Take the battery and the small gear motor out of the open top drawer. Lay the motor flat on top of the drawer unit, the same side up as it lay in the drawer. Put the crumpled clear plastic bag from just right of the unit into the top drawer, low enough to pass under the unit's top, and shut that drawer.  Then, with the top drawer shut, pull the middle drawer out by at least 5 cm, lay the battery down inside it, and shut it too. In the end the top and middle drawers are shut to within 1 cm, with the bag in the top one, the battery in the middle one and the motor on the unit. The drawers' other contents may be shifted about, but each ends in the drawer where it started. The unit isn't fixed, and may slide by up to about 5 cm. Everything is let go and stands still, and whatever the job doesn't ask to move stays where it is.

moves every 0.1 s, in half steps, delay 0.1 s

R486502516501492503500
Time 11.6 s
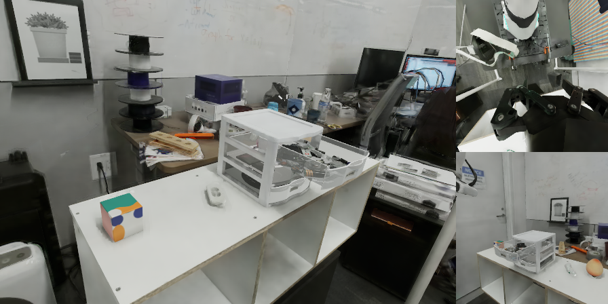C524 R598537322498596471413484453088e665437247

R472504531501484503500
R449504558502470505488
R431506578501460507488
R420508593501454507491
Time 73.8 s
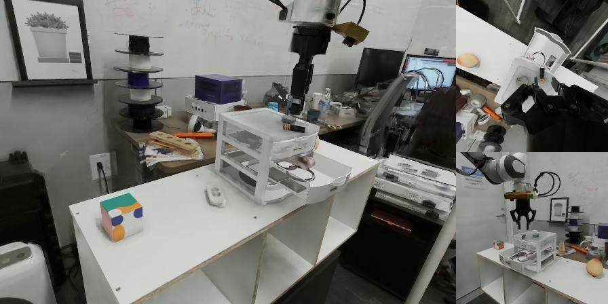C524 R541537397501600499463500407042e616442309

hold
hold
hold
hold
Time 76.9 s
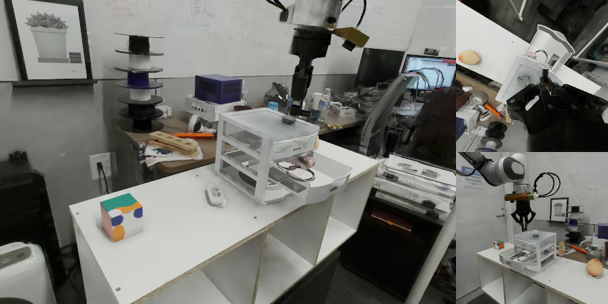C524 R541538399499600503465502407014e617442308

R501500494493502497490
R497498497
R493496501
R492498503
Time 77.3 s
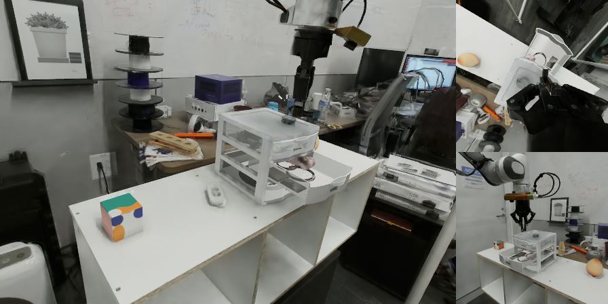C524 R542538397501600500465501407014e617442308

R489500504
R490504502
R493504501
R496502500
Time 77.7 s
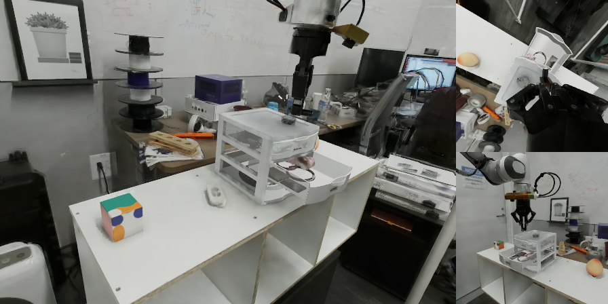C524 R541538398501600500464500407014e616442309

hold
hold
hold
hold
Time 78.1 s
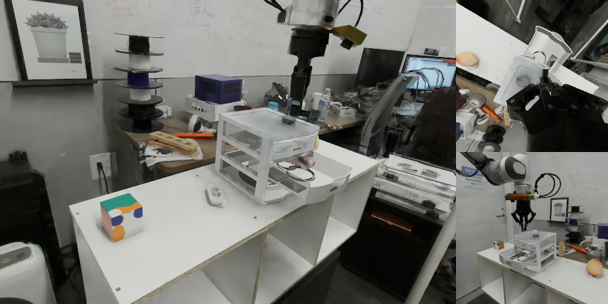C524 R541538398501600499464500407014e616443309

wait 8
R515498492502508501490
R527496488502518501490
R544496481502530501490
R553494476502536501490
R559494472502540501490
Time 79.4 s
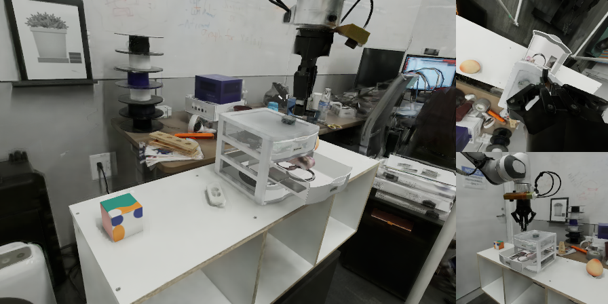C524 R544538397501600499454500411014e617441308

R560496470503542503490
R560500470503542503490
R559506472505542504490
R556524475505542503490
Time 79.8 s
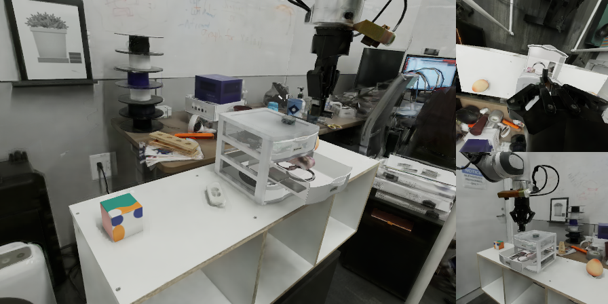C524 R553537394502600497436499423014e621438303

R553542476505540503490
R540572481505530503490
R526594488505520504490
R514610493505510504490
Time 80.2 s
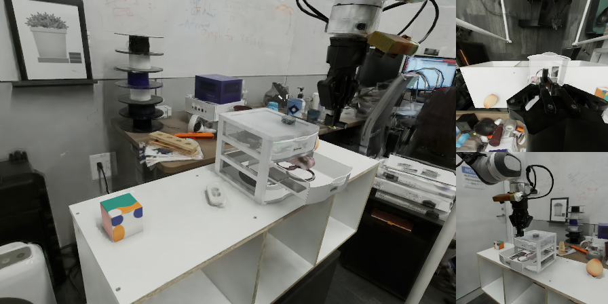C524 R560542391502600497423500436014e624436300

R505616498505504504490
R503616499505502504490
R503612499505500504490
R507596494505500503490
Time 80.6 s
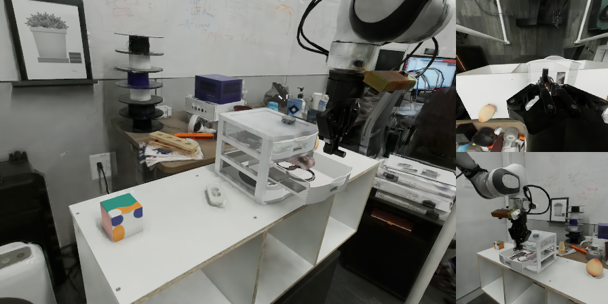C524 R562558389502600497421500439014e622438303

R511580490505500503490
R510562493505500503490
R505550498505498503490
R501532503505498503490
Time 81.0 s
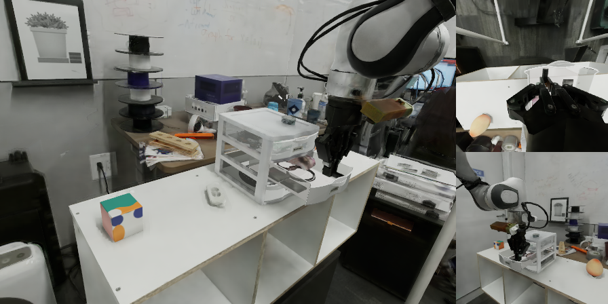C524 R564570387501600497420499440014e620440306

R499522506505498503490
R499514506505498503490
R498510508505498503490
R497510507505498503514
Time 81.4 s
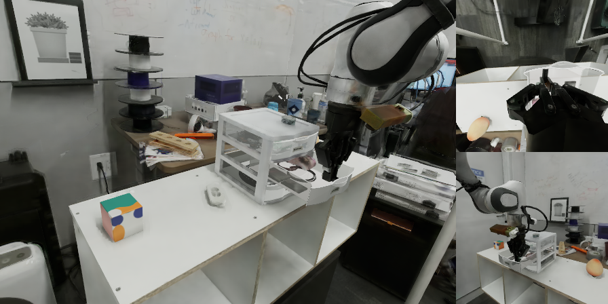C524 R564572386501600497420499440014e620440307

R497510507505498503512
R500510504504498502512
R501508503502498501505
R501506503
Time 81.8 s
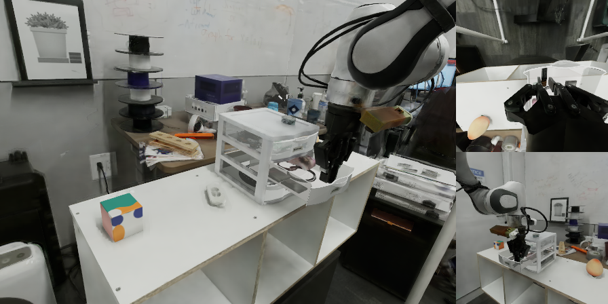C524 R564573387500600499420499440026e620440307

hold
hold
hold
hold
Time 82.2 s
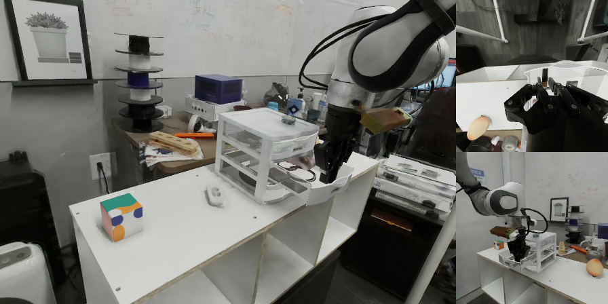C524 R564573387500600499420499439026e620440307

hold
R500472500
R500446500
R501418498
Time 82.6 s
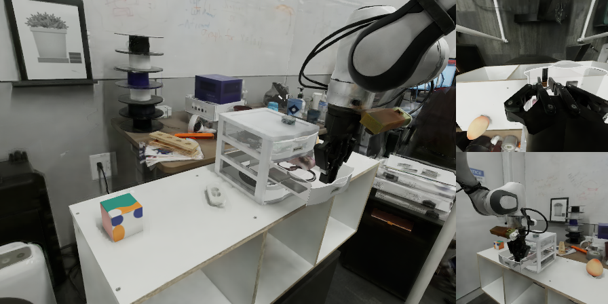C524 R563573387500600499421499439026e620440307

R505396494
R515394472500500500500
R525400452504500502500
R536436418509500509500
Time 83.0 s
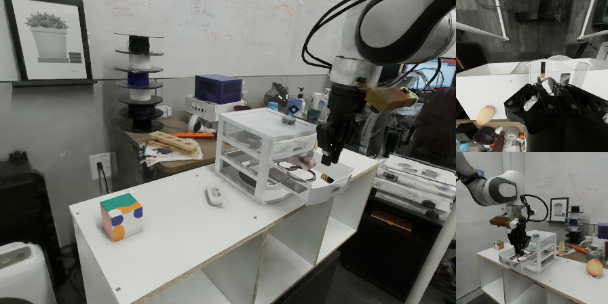C524 R563561388499600502421500439026e624437301

R548468388514500513500
R554492369518500517500
R557502359521502521500
R546522376524502524489
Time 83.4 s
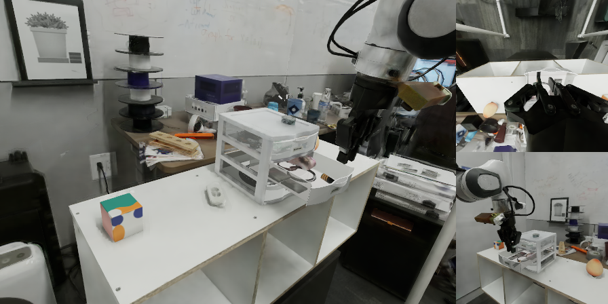C524 R568557377494599510422501438026e631432289

R535540395526502525489
R518560429522504524477
R504574458519504522485
R479556501512506517486
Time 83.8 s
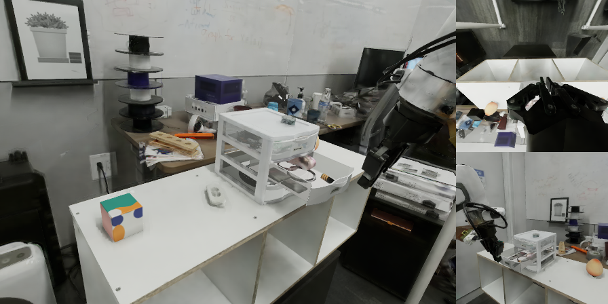C524 R572564364483596523422501437009e636430279

R456538537507506510500
R441518565502506505500
R433506583
R430502593
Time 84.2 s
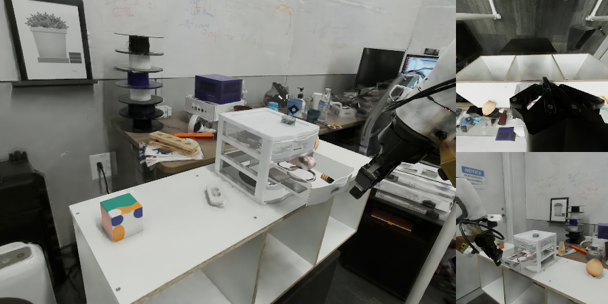C524 R568569367478593528422501437000e631431286

R430504593
R431506592496504500500
R434506591495504497500
R442506581495504497500
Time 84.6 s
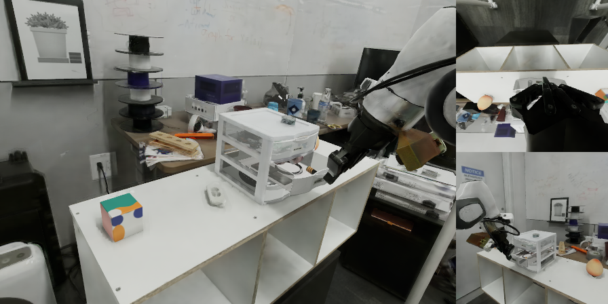C524 R558568379476592530422500437000e626434295

R448506573495504497500
R456506561495504497500
R462506553495504496500
R474506537495504496500
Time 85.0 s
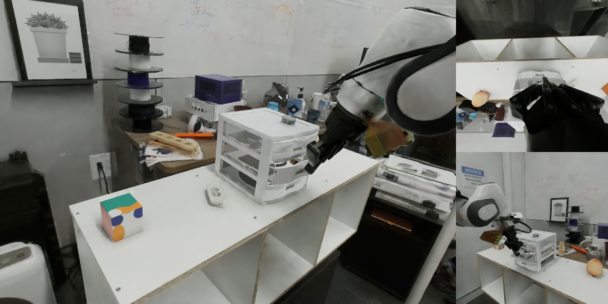C524 R551568388476592529422499437000e622437302

R485504524495504496500
R492504512495504496500
R496502509495504496500
R496498509495504496500
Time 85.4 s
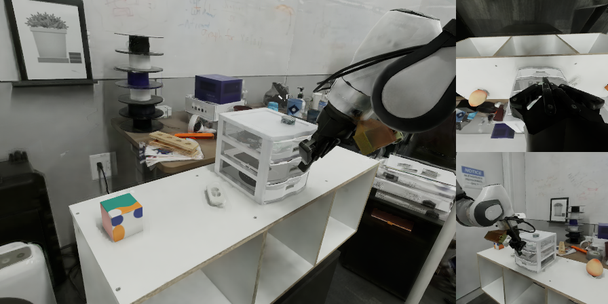C524 R549569391476593529422499437000e621439305

R497498507495504496500
R497498507
R497498507
R497498507
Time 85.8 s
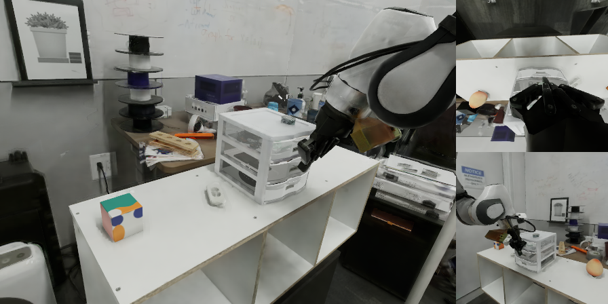C524 R549569391478594527421500438000e620439305

R497498507
R497498505
hold
hold
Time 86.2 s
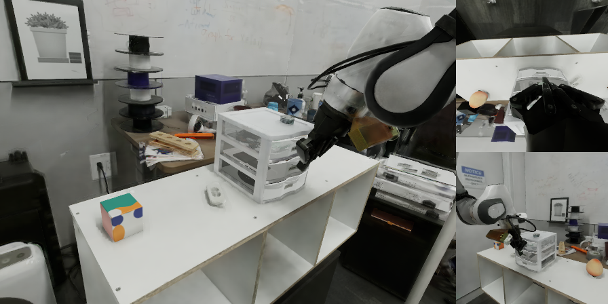C524 R548569392479594527421500439000e620439305

hold
R514490474502500501514
R530482450
R521460422502500501521
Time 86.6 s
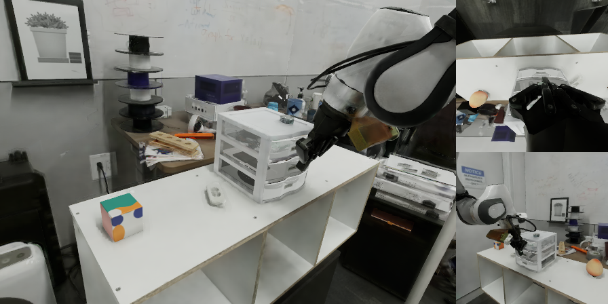C524 R548569392479594527421500439007e620439305

R510442397502500501512
R497428382500500500532
R491422377498500499525
R496430386498500499536
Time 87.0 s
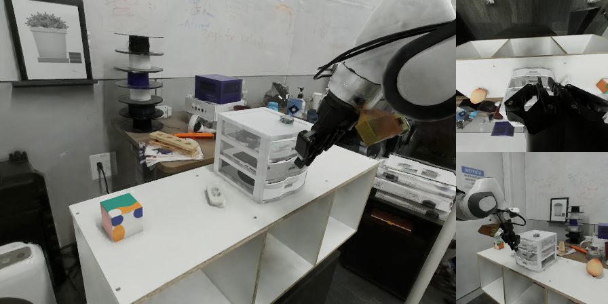C524 R545561383477593528421499439027e623435297

R501438397499500497530
R512460417497500497521
R518474433497500497513
R523492451
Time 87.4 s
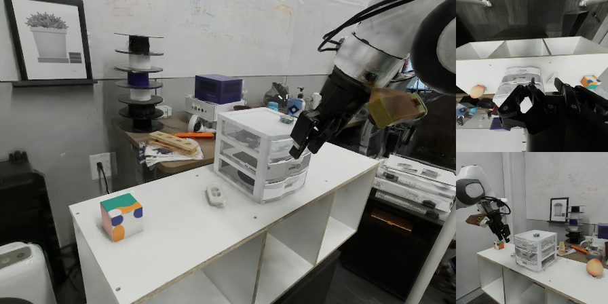C524 R540551371476593529421499438058e628432287

R524502463
R525510470
R524510472
R522510473
